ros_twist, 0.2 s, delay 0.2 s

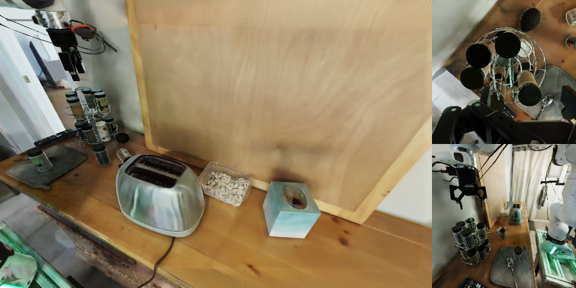R 512 260 318, 6 3 -100, -67 -74 -6, 87. Camera 107 -561 542, 74 34 -58, 46 -89 7

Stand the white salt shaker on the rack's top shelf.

twist: {linear: {x: -0.005, y: -0.032, z: 0.001}, angular: {x: 0.01, y: 0.00, z: -0.14}}
gripper: {position: 0.087}
